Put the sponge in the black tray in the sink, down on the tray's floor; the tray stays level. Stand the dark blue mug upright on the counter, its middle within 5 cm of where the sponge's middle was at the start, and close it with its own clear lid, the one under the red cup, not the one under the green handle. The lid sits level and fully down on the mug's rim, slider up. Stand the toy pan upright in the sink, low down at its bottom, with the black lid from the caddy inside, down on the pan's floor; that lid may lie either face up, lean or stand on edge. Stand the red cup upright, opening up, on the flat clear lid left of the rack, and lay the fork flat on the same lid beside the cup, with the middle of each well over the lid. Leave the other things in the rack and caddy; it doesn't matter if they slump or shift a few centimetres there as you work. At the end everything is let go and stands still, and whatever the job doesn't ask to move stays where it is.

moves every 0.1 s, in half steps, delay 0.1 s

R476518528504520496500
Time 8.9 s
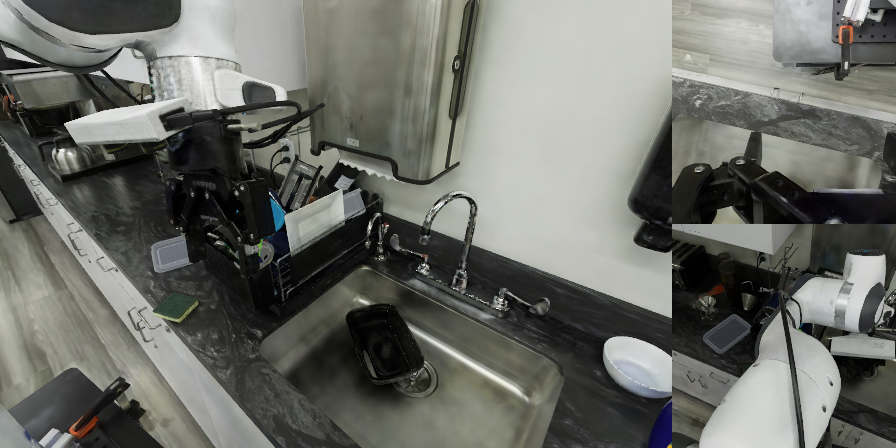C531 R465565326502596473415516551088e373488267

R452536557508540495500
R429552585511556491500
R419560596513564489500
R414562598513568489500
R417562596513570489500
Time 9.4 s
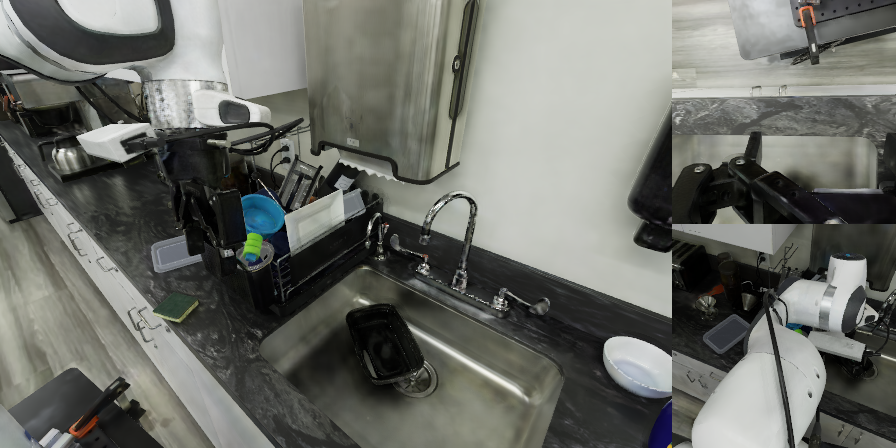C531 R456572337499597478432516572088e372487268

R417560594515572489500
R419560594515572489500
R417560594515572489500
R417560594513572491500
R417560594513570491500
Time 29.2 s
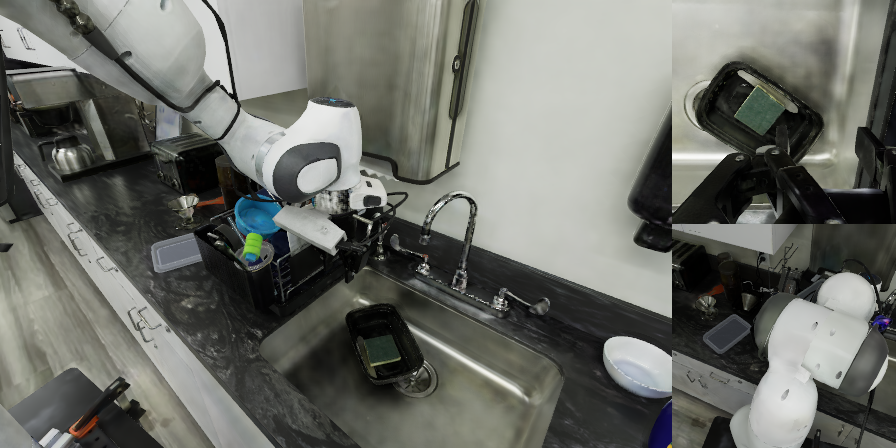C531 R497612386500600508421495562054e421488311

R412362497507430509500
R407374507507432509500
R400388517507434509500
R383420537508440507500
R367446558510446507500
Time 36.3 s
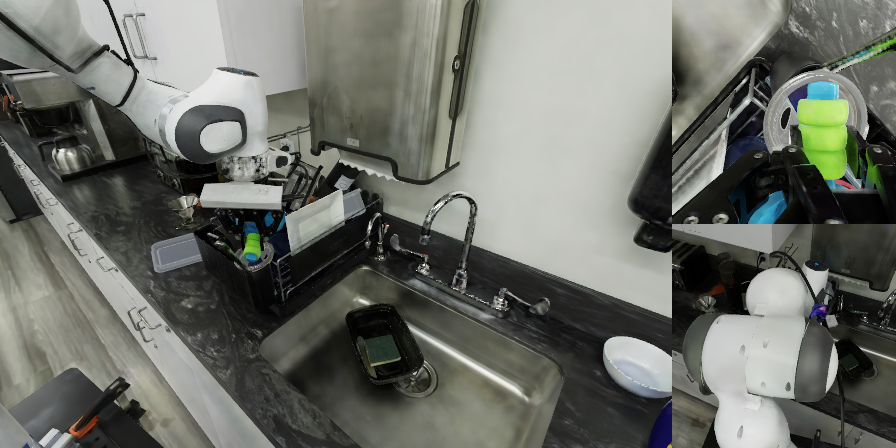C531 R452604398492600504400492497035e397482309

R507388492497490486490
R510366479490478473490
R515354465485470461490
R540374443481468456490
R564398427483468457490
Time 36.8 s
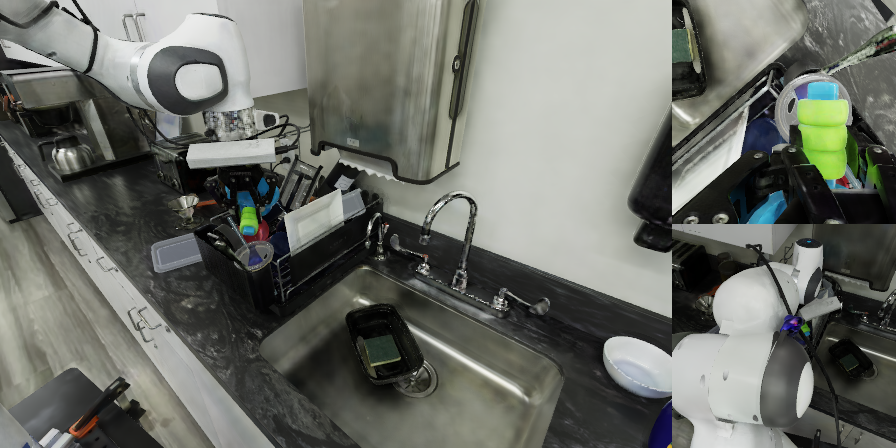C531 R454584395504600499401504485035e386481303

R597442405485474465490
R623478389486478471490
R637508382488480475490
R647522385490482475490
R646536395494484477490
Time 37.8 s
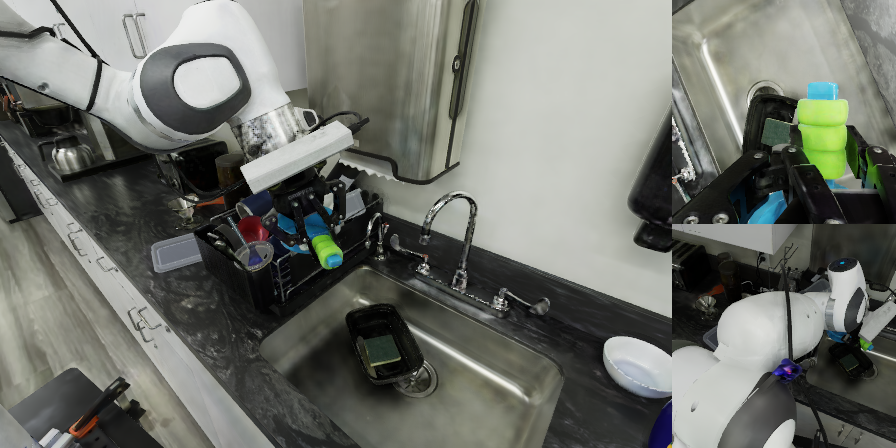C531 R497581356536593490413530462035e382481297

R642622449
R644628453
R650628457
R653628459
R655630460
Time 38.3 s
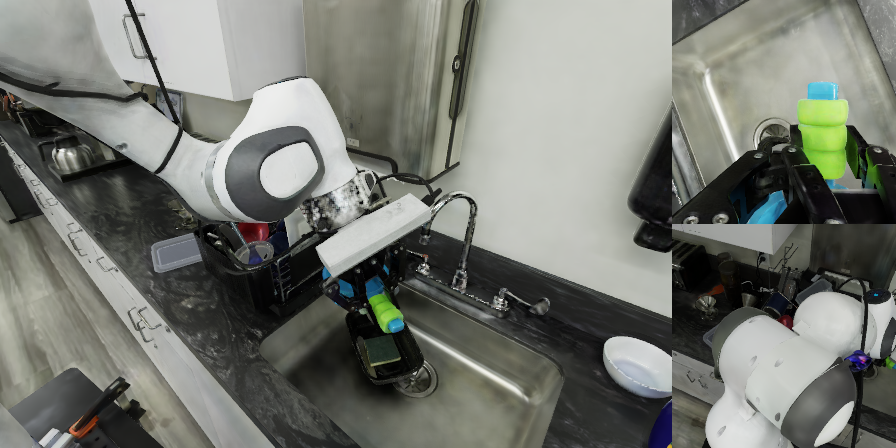C531 R519600341537592489414530459035e405482301

R655634462
R653638463
R649640463
R635652470
R620660477
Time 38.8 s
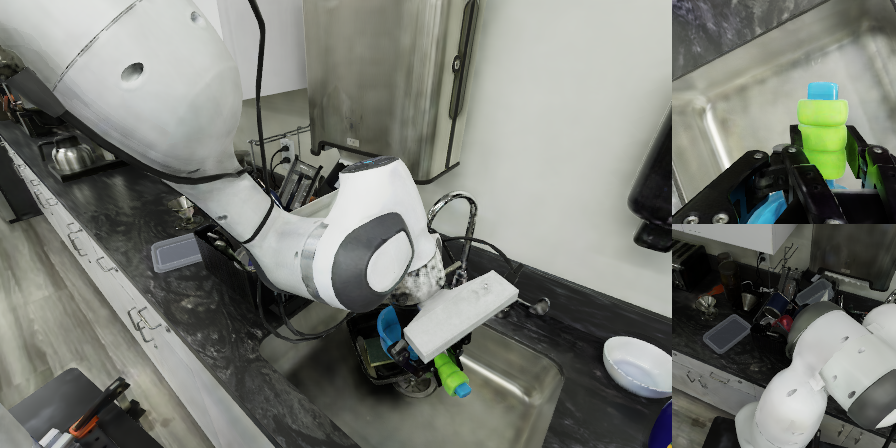C531 R542621329536593489413529459035e433492302

R595678489
R574692498506500496490
R554686508504500496490
R539678515
R531644520
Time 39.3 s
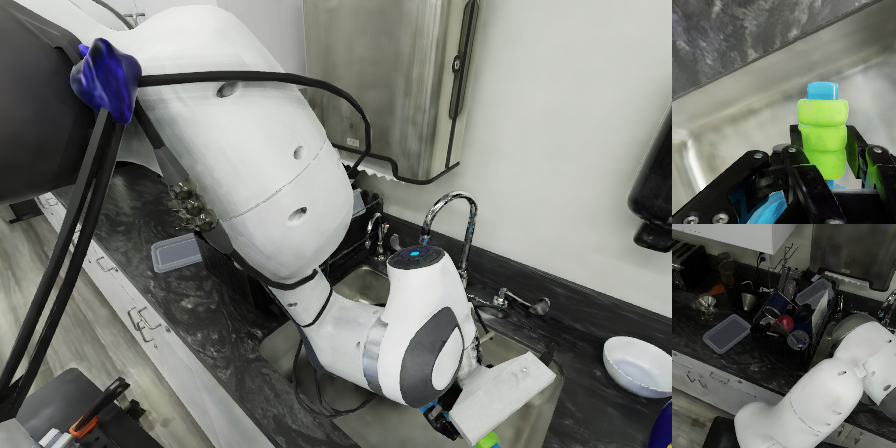C531 R555651322536593489414528458035e455510305

R524612522504500496490
R520574522506502496490
R517546519506502496490
R511530517506502496490
R507524517506502496490
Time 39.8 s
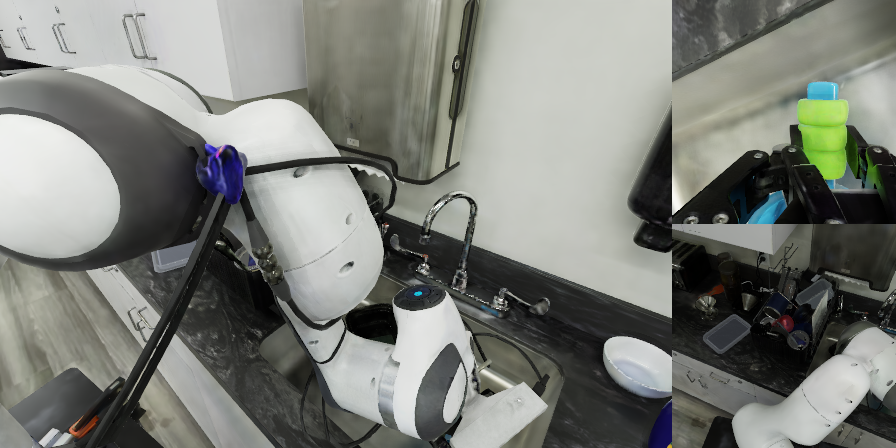C531 R557662323536593489414529458035e462520309

R503526516506502498490
R499528516
R499528514
R499522512
R501512508
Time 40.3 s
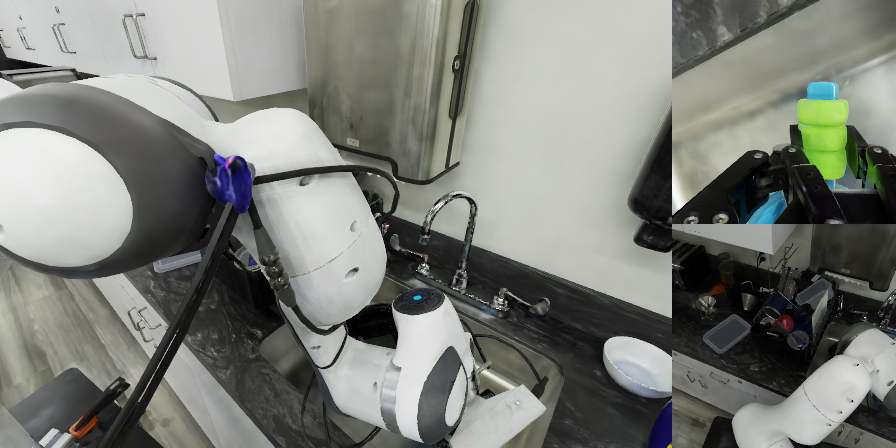C531 R557665324537593491414530460035e463522309

R504502504
R502496502
R500494502
R498496500
R496496500
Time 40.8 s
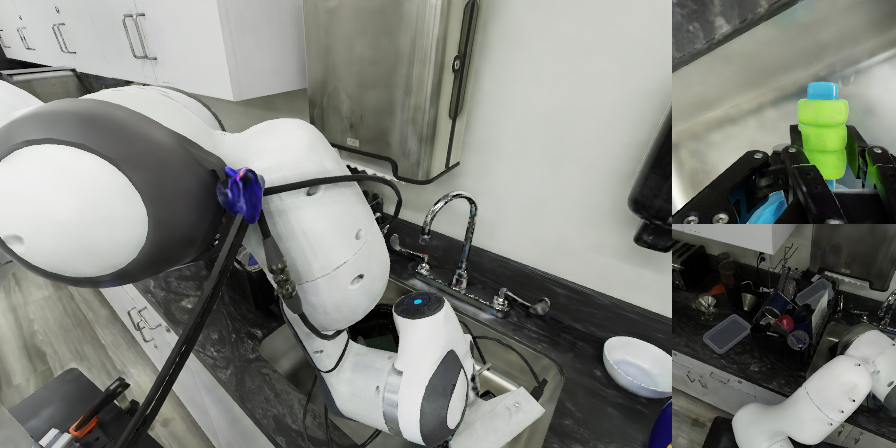C531 R558666325537592491414531460035e464524309

R496496498
R496496498
R496496496
R496496496
R496496496
R496496496
R496496498
R496496498
R496496498
R496498498
R494498498
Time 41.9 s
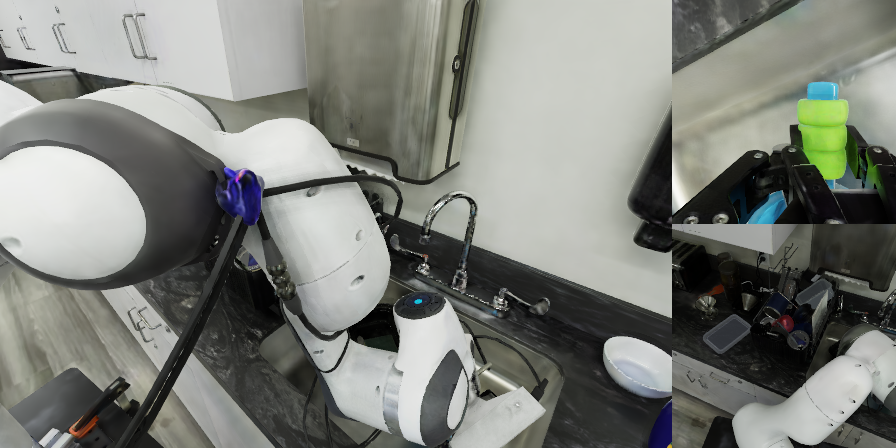C531 R559665325537592492414531460035e464523309

R494500498
R494500498
hold
hold
hold
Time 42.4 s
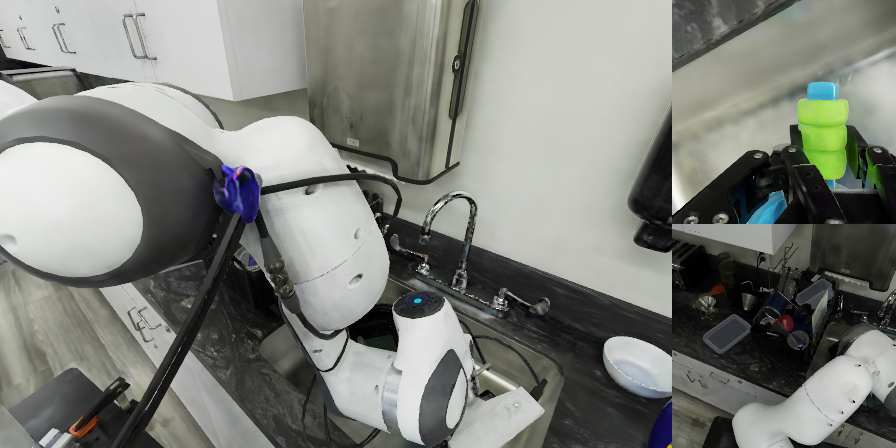C531 R558665325537593491413530460035e463523309

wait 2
R502536500
R500570500
R502590500
R508602503
R519584509
R527562512503500492490
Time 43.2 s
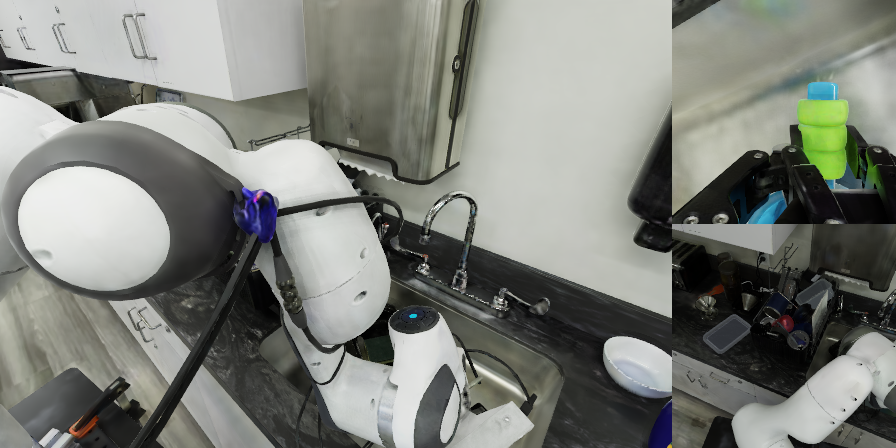C531 R554676323534594490413527459035e465528310

R529538512503500492490
R529524512501500492490
R527516512503500492490
R525514510503500492490
R523516510503500492490
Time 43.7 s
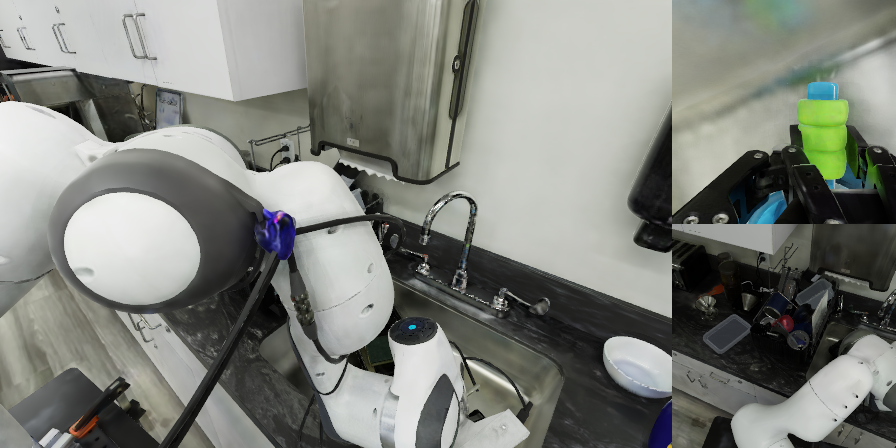C531 R555678324534593490413528459035e467532312

R521518508502500494490
R517518509502500494523
R512514507500500496523
R508508505500500498523
R504502500500500500517
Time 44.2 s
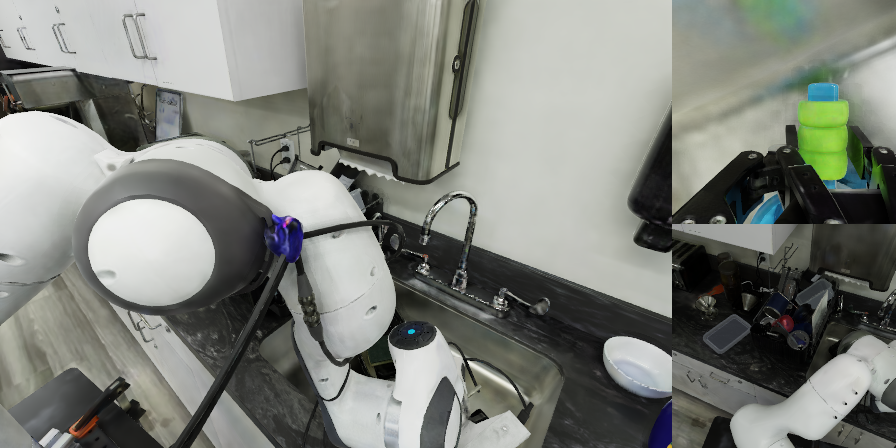C531 R557680325537592491414530459045e468535313

R500498498500500500508
R498496496
R496498496
R496498498
R496498498
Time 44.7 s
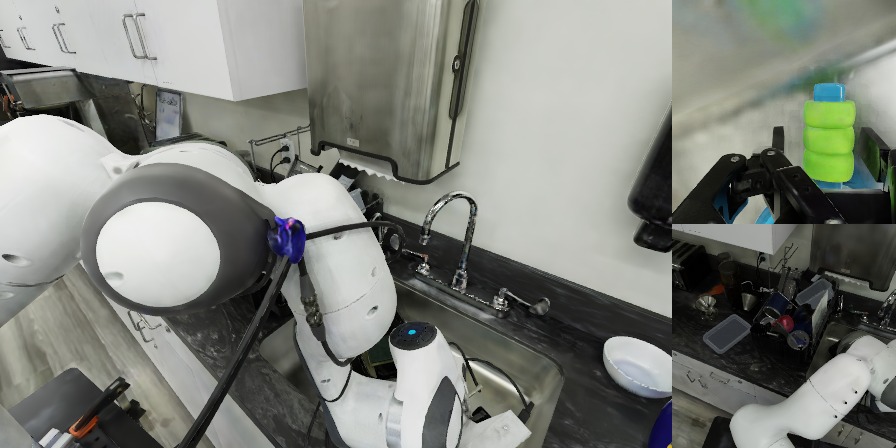C531 R558681325537592491414531459058e468536314

R496498498
R496498498
R496498498
R496498498
R496498500
R494498500
R494498502
R494498502
R496498502
R496496502
R498496502
R498496502
R498496502
R498496500
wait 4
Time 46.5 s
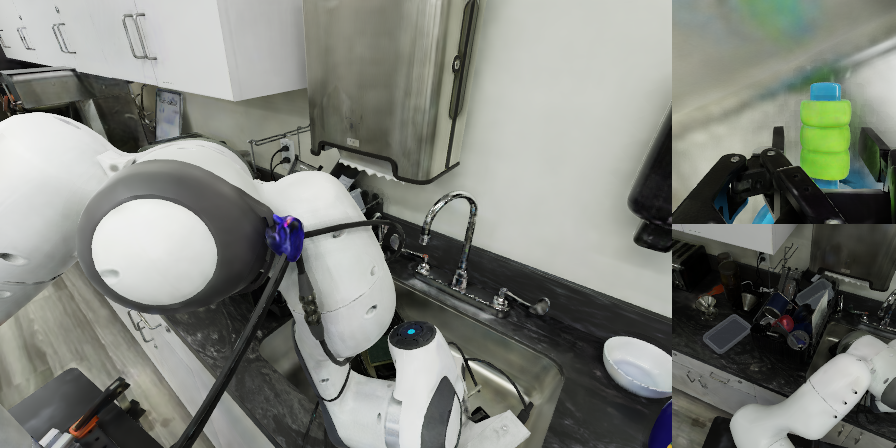C531 R558680325537592491414531459058e467534314

hold
R488466503
R473432508
R461394509502508500500
R453366511504518500500
R445346510506536502500
R439338507508550505500
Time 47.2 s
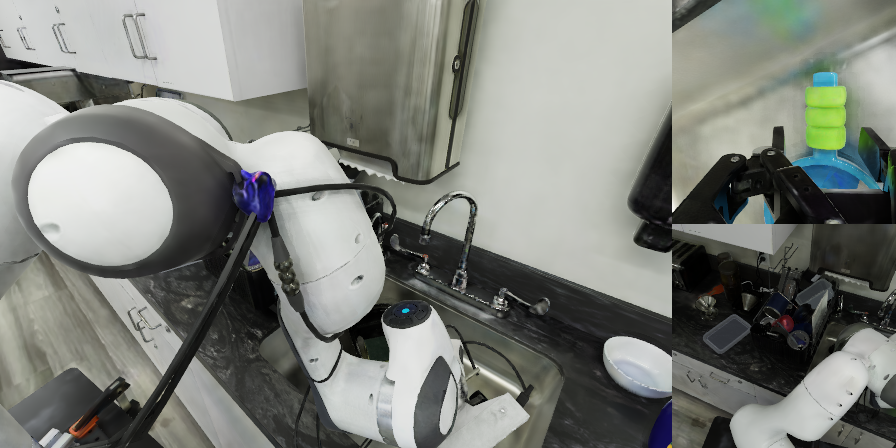C531 R554665327538592492412533465058e461522312

R427342517510556507530
R414352526512556507530
R393372542512552507528
R378390555510546505519
R367402566508544505510
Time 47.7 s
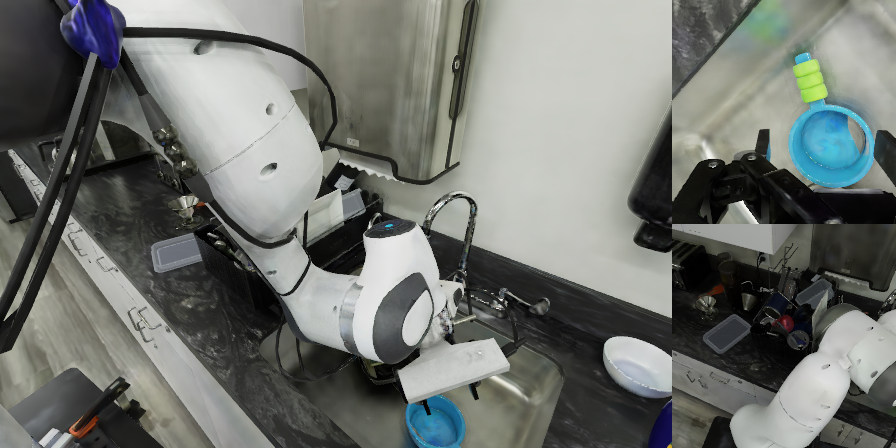C531 R542638334533593487406533494086e443501310

R362406576508542505500
R362404578508540505500
R366402576510540505500
R368400574510540503500
R370400574510540503500
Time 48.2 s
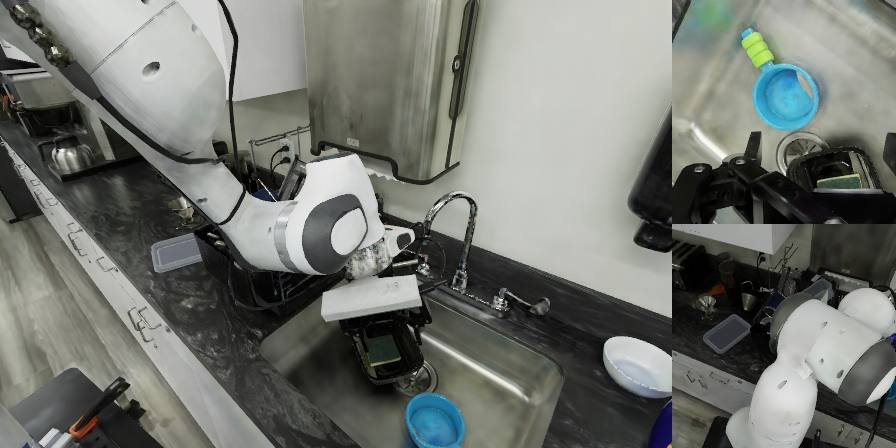C531 R521623348529594485406531513088e425489310

R372400577510538503500
R372402579510538503500
R374402581510538503500
R373402583512538503500
R373404585512538505500
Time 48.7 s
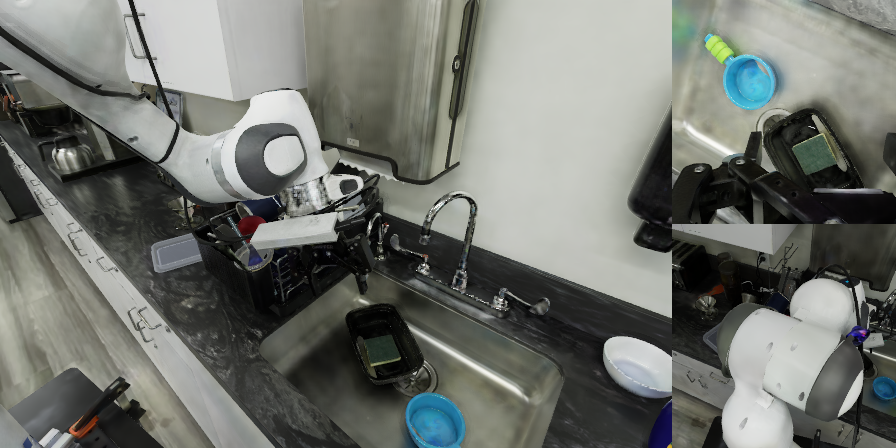C531 R498605362526595482411531533088e406482305

R373404587514538505500
R375406589514538505500
R377406595512538505500
R378420601512534505500
R378436607512530507500
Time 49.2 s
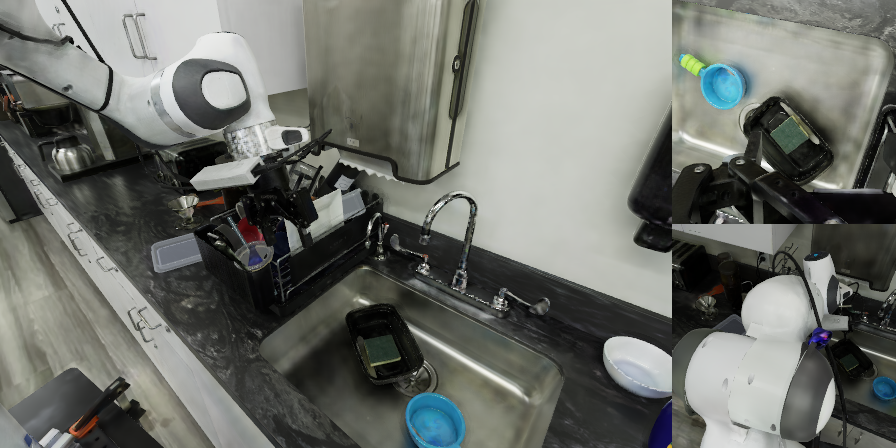C531 R475589376523596482420529552088e393481300

R375466613509524509500
R375488617507520509500
R372516623505514508500
R372536631505510510500
R382546628503508512500
